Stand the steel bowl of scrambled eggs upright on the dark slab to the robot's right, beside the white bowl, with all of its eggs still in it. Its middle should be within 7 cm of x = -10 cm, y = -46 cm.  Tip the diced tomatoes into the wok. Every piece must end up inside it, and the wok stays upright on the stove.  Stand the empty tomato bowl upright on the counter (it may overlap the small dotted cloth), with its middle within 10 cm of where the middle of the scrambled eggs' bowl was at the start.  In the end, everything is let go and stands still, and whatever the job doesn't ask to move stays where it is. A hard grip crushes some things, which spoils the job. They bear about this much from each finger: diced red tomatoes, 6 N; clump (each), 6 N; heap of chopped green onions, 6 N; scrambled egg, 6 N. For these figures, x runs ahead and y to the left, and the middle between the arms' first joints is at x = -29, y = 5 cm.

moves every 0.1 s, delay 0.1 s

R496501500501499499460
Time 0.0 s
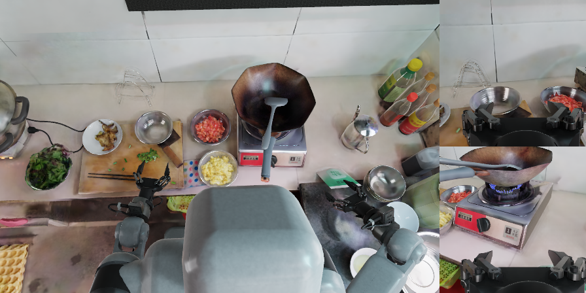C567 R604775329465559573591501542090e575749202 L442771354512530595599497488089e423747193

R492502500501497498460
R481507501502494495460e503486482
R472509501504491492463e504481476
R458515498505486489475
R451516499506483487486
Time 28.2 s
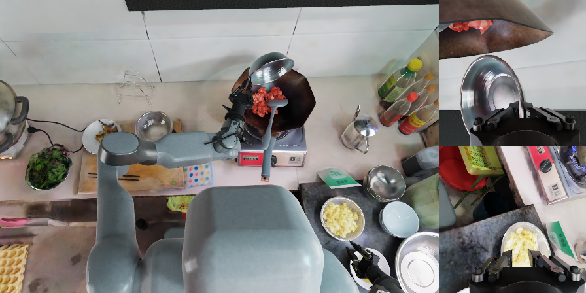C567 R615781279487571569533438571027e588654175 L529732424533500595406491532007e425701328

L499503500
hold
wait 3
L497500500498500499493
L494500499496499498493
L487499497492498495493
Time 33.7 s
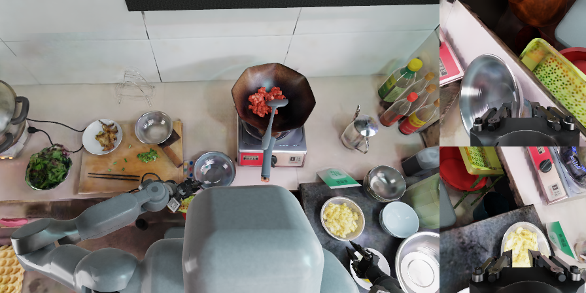C567 R615781279487571569533438571027e588654175 L482812339551579535447560441027e371722268

L498495498
L494490497
L487481494
L484474492
L486465492
L489460492
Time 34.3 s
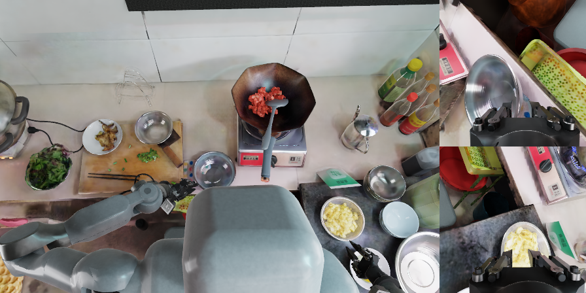C567 R615781279487571569533438571027e588654175 L477804335551579535447560440027e366716264

L492456496
L494457497
L497467499
L498479499
L498491499
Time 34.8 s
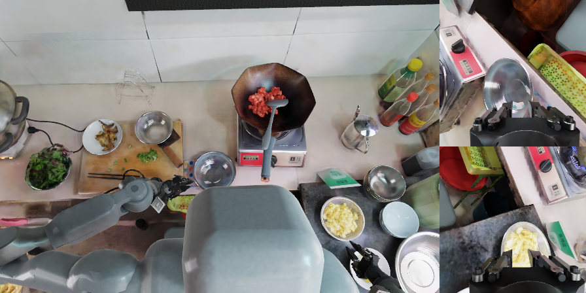C567 R615781279487571569533438571027e588654175 L474786333551579535447561441027e361707260

L499496500
hold
hold
L499499501
L499499501
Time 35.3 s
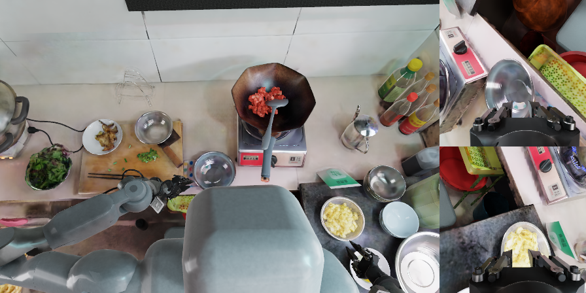C567 R615781279487571569533438571027e588654175 L474785333551579535447561441027e361706260

hold
hold
hold
hold
hold
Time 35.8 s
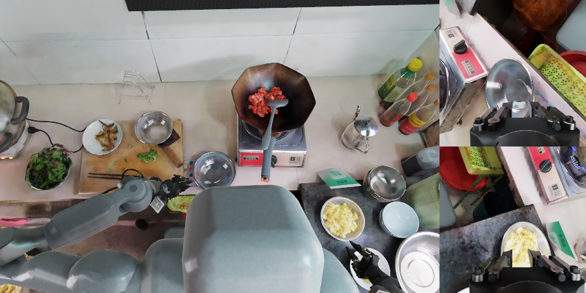C567 R615781279487571569533438571027e588654175 L474785333551579535447561441027e361706260

hold
hold
hold
hold
hold
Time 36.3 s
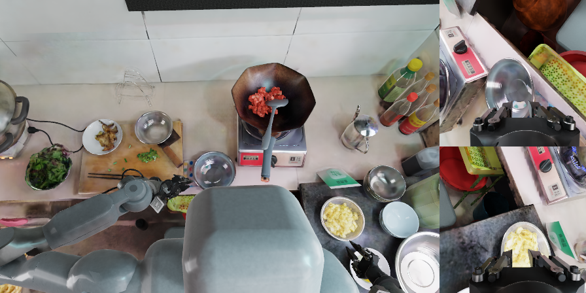C567 R615781279487571569533438571027e588654175 L474785333551579535447561441027e361706260

done
